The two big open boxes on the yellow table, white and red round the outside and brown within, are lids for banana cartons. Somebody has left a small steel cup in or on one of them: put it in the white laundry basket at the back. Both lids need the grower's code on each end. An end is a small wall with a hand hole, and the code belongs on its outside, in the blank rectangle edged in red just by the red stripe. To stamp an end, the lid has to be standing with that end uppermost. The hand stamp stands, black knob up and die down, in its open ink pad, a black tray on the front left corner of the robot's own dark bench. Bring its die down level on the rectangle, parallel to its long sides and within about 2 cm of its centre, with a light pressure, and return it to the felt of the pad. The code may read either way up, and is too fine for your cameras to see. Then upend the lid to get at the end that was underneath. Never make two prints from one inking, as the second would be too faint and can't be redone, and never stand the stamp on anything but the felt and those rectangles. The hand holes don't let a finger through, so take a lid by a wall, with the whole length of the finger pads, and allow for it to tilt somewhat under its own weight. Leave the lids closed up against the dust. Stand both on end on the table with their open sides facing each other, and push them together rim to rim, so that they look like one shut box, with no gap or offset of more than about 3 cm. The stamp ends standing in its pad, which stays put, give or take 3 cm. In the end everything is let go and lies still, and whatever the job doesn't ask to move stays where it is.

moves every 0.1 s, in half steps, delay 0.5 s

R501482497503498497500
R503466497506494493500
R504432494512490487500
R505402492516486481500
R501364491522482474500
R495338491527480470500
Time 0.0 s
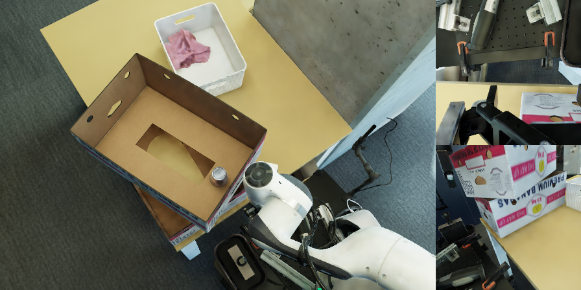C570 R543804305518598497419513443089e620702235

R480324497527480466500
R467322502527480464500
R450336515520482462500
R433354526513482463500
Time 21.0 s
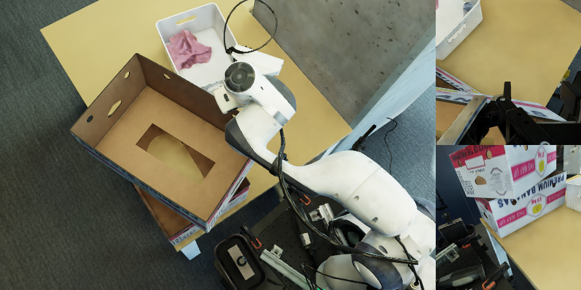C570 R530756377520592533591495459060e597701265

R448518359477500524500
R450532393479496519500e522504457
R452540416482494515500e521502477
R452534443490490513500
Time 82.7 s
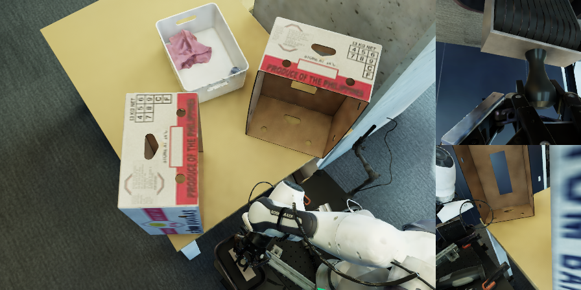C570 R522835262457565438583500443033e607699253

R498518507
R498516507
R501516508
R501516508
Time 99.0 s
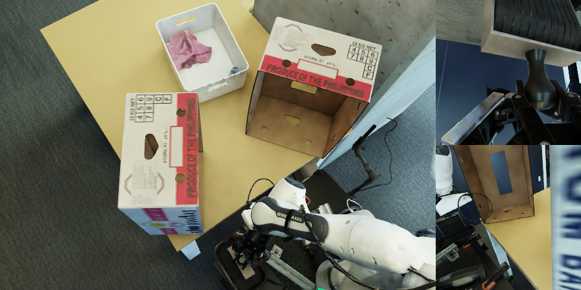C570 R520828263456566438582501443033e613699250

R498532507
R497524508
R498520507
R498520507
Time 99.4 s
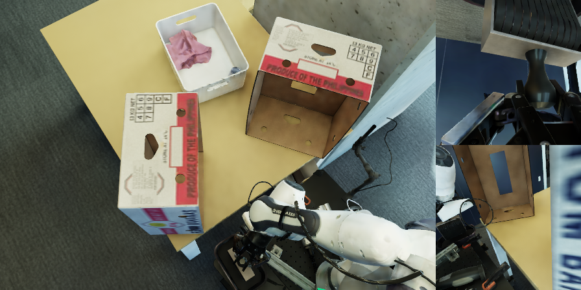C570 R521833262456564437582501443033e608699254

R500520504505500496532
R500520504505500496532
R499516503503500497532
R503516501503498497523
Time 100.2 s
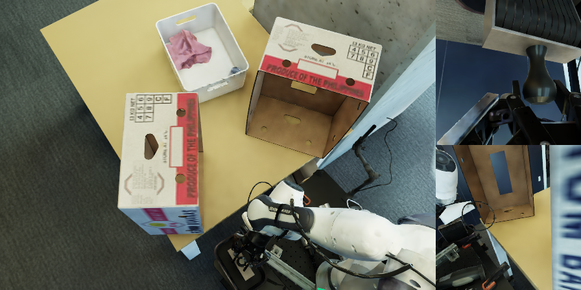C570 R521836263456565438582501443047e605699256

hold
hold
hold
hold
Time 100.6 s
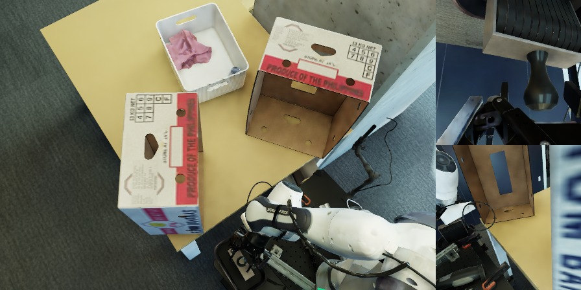C570 R521838263457566438582501443065e604699257

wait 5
R507484508
R514470518
R526442535497500499500
R535418546
R545388566496504495495
R553368580498508494495
R542382608503522480500
R528404628507534467500
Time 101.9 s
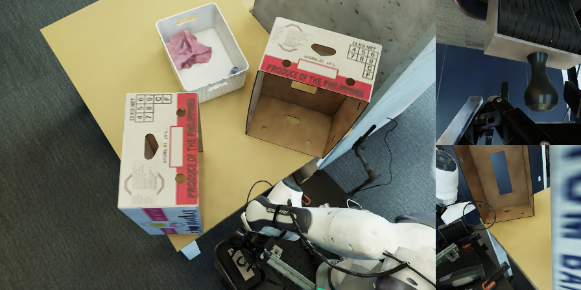C570 R521837264458567439583502444065e605699256

R512444637510544455500
R500476637510548449500
R488508635513554446500
R479528635515556445500
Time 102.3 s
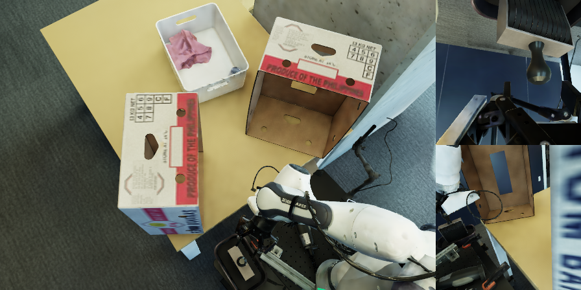C570 R526825276458568440582501443060e614699251

R474544632516558447500
R473550630516560449500
R475552628520562452500
R476552625522564457500
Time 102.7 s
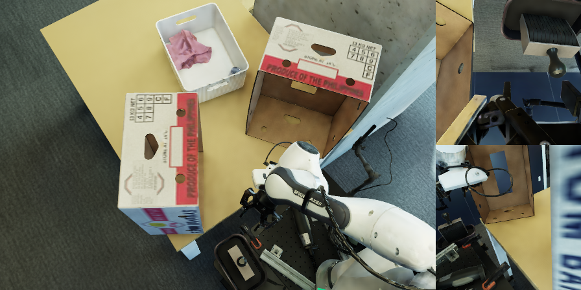C570 R528814297459579455567493426060e617700246

R477550618524566463500
R482548614526566468500
R487544604528566474500
R491540598531566479500
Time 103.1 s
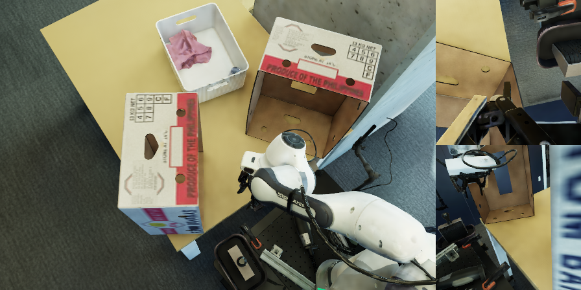C570 R525818317470592475541489409060e610699251

R497534585531564486500
R500528577532562490500
R503522568532558494500
R506516560532556498500
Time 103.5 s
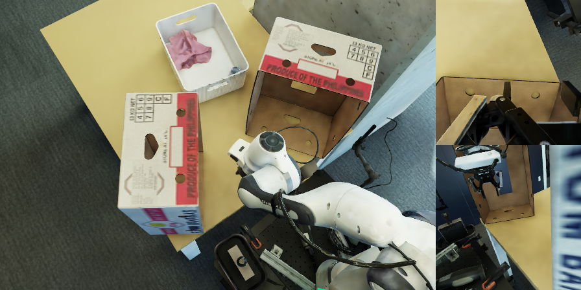C570 R522823334483599497509499400060e602700259

R510510552534554504500
R513506549534552506500
R517502545534550510500
R520500541535548512500
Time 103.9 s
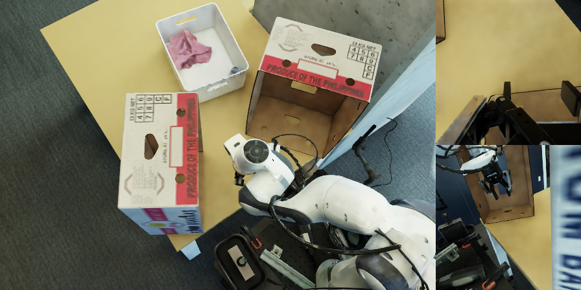C570 R521827347493598519480517404060e598701265

R524496540538546515500
R527494537541546516500
R533494534541546518500
R538492532544546519500
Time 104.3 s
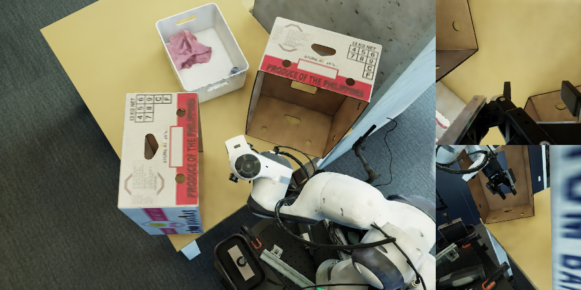C570 R522827354500593538457534416060e597701268

R539490528548544520500
R535488525552544523500
R534488526556542528500
R532486528561538530500
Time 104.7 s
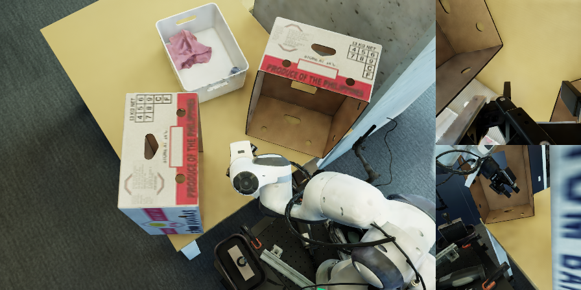C570 R524824360502583555438545435060e597702268

R534486532563536536500
R530486533564532537500
R526486539565528541500
R524484544565526541500
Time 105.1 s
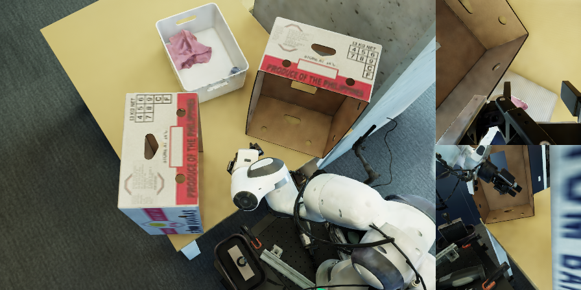C570 R528822364507569572422549461060e596702268

R518484557564524544500
R512484568564524544500
R495484586556524540500
R479486600549524537500
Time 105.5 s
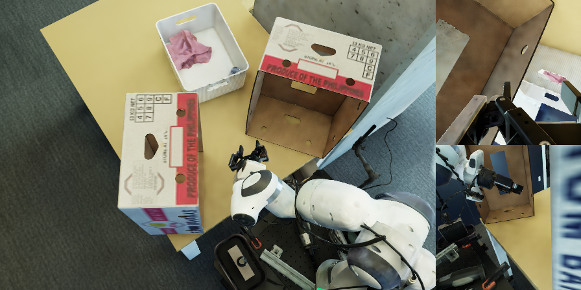C570 R532819369512545588410543490060e593703270

R469490602537522529500
R468494600530522523500
R475498585521518515500
R484502569517514511500
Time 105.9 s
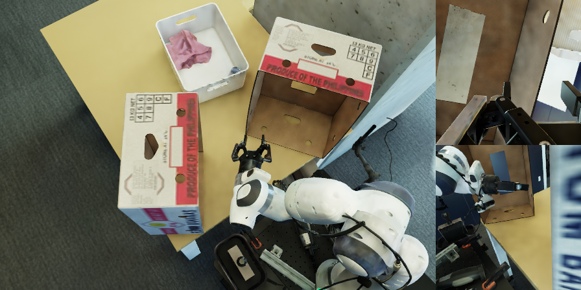C570 R536815376518518597404523513060e586707277

R493506543512510508500
R499506524510506505500
R502506512508504503500
R504504505507502502500
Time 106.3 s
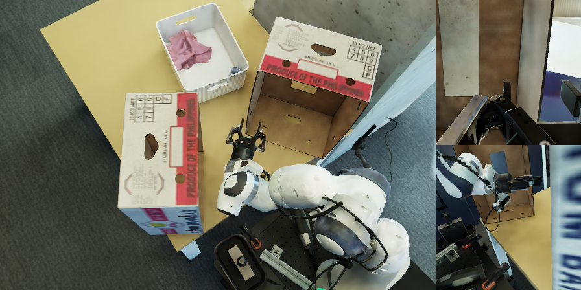C570 R533812389527505596404506527060e578714287

R506502504507502502500
R506500504507502502500
R503502503
R501502504
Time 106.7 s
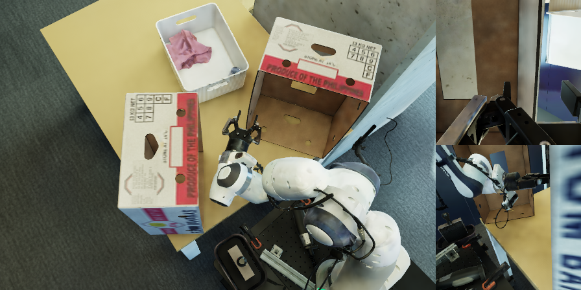C570 R531812396531503595405502530060e575718291

hold
hold
hold
hold
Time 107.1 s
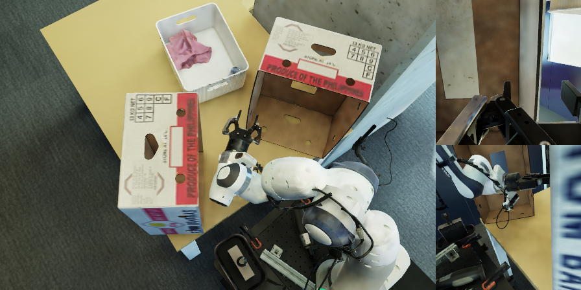C570 R532812396531501595405500531060e575718292

hold
hold
hold
R502500510
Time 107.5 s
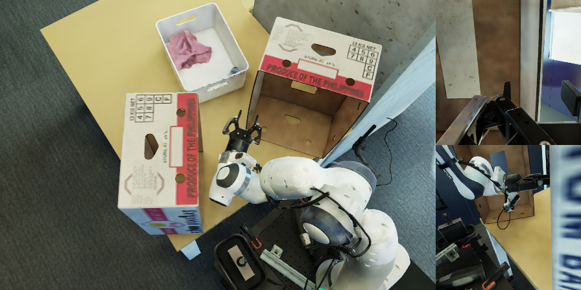C570 R532813396532500595405500532060e574719292

R505500519
R509500539500502500500
R511502556498504501500
R514506570
R517510577
R518514579493500498500
R518514574493500498500
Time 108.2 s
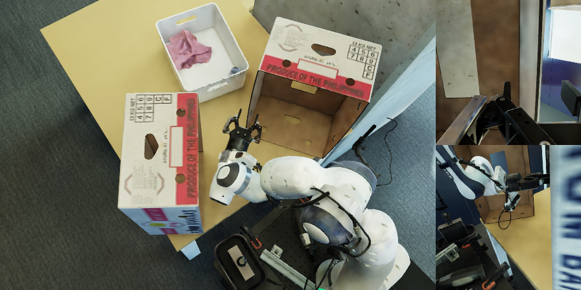C570 R532812398532499595405500532060e574719293

R513514561492500497500
R509514550492498497500
R502514538490498497500
R501514530490498497500
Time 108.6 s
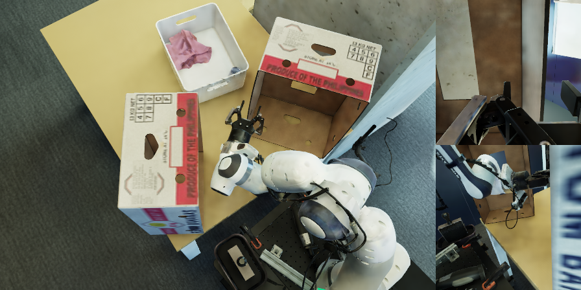C570 R535810406533497594406498533060e574721295

R499512520490498497500
R497512514492498497500e514504514
R495512510492498497500e513502512
R497512510490500497500
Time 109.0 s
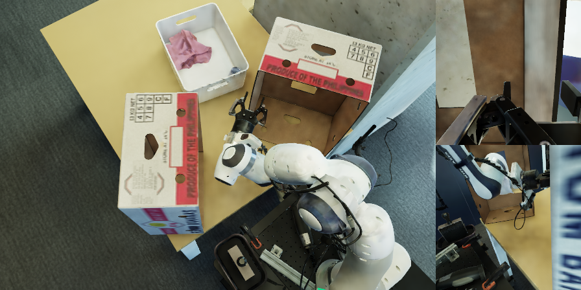C570 R538811415534496594406498534060e575723299

R498510507492500497460
R496508506492500497460
R498508505493500498460
R497506503495500498460
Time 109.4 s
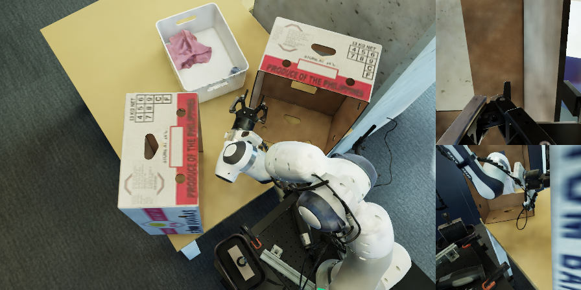C570 R538811417533497594406498533060e575724300

R499504503496500500465
R500502500498500501475
R500502500498500501486
R499502498500500500495
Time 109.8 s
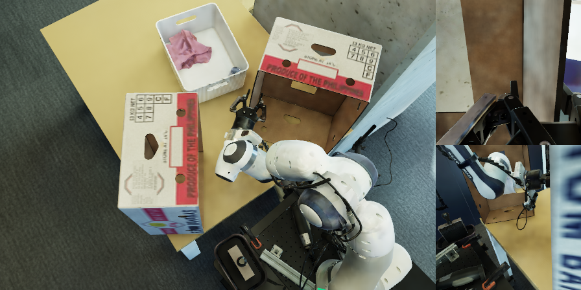C570 R538812417533498594406499533041e576724301

hold
hold
hold
hold
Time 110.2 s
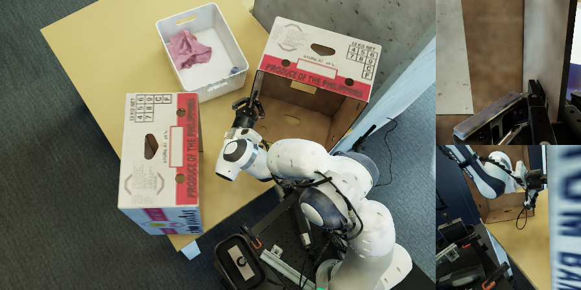C570 R538812418533500594406500533005e576724301

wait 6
R499484498501500497496
R499468498500500494496
R499436496501500487496
R498406494501498480496
R487374471503492480496
R479348446503484480496
R472342412505476481495
R473342386505470481495
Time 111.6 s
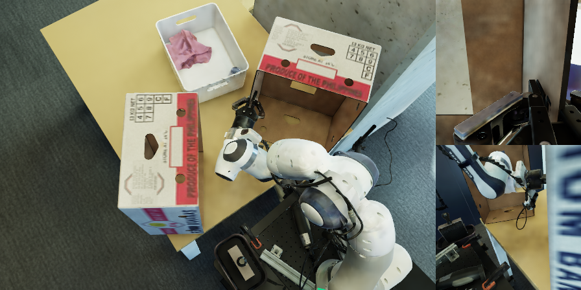C570 R538812418533500594406501533004e577724301

R481346374507468480494
R489352373508468482494
R501356382510470481494
R507360390510472481494
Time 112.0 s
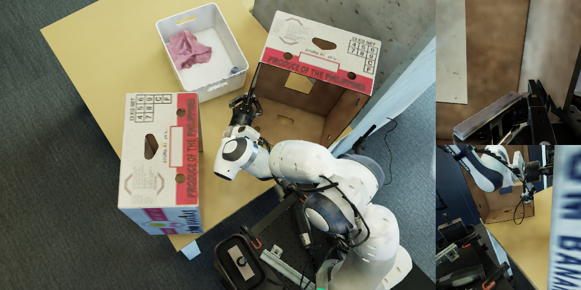C570 R533803416529500596405507529006e579719296

R513362401512478480494
R514364409514480480494
R513370413514484480494
R515374417515488477494
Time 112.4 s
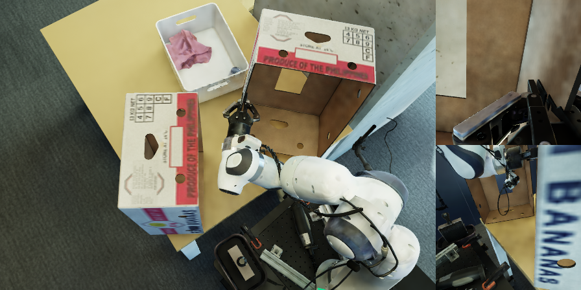C570 R525788401514500599402510514006e586708281

R518378418513492473494
R522380419513496472494
R532382417510500466494
R542382415511504461494
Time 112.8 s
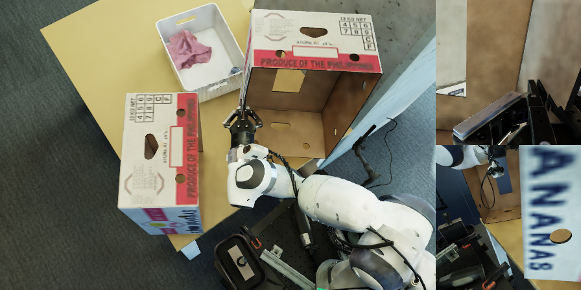C570 R523775389503500600401514503006e595702266

R556388418508512454494
R569396419506518448494
R583412433502522444494
R592424445500526440494
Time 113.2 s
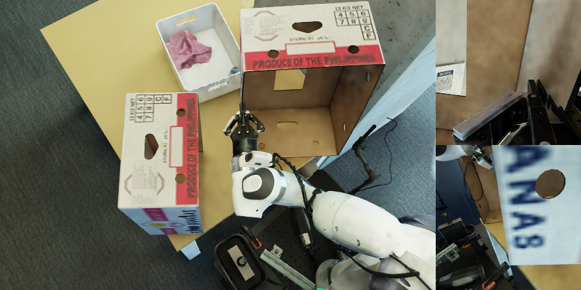C570 R522764379496499600403524497006e603699254

R602438465498528439494
R607448478496530439494
R613454488494532440494
R617458497492532441494
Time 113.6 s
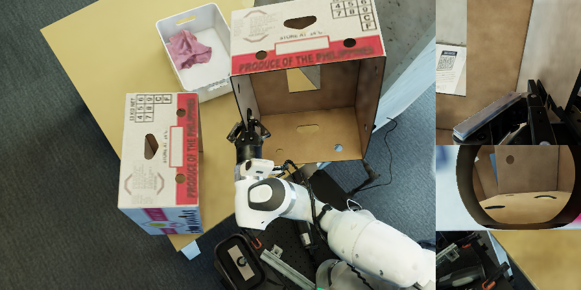C570 R526754369501500600410543500006e611700243

R620460505489532440494
R621462507489532440494
R619462507488532440494
R615466509488532440494
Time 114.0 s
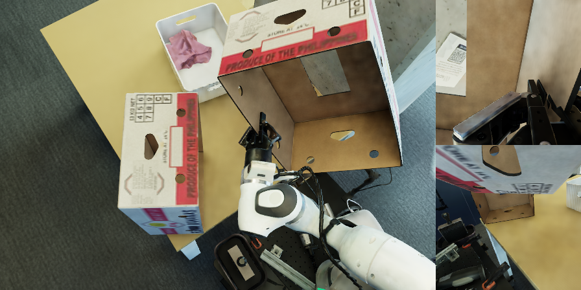C570 R536751365512505599425566505006e616701235

R610468507485530439494
R605470506483528440494
R599474507481528441494
R593478507481526441494
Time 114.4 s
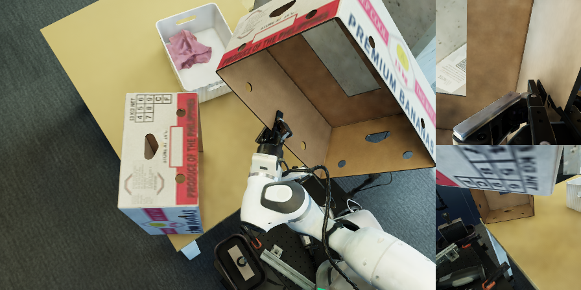C570 R549752367526509596447585506006e618702233

R584484506479526441494
R575486505479524441495
R569490505479522441495
R564490505478522442495
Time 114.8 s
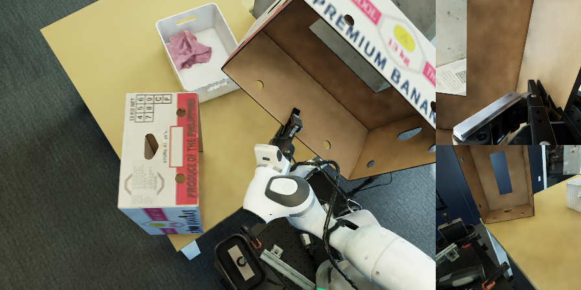C570 R562753369540510591473596501006e617702233

R562490506478522442496
R560488505478520442496
R556488506480520443496
R554488507481520445496
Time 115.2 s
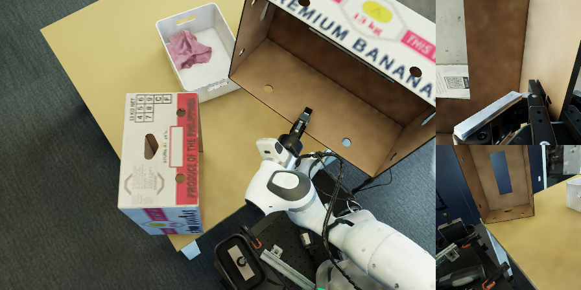C570 R572755371551509586501599489005e615701235

R554490511481518445496
R551492515481516445496
R553494520481516445496
R556498523481516445496
